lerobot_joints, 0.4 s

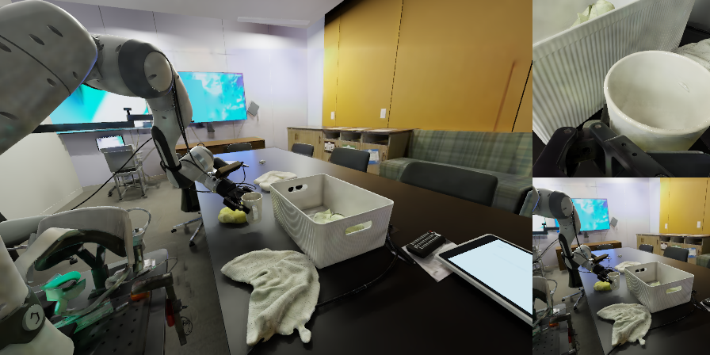R joints 38 47 17 -100 -75 97 -31, 519 324 111, 58 -68 -44, -77 -64 -3, 77. Camera 309 -341 445, 36 88 -30, 92 -39 -5
{"j1.pos": 38.3, "j2.pos": 46.6, "j3.pos": 17.0, "j4.pos": -100.1, "j5.pos": -74.7, "j6.pos": 97.1, "j7.pos": -31.1, "grip.pos": 86}

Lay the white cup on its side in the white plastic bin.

{"j1.pos": 33.8, "j2.pos": 30.1, "j3.pos": 18.8, "j4.pos": -112.9, "j5.pos": -71.5, "j6.pos": 97.5, "j7.pos": -36.7, "grip.pos": 41}
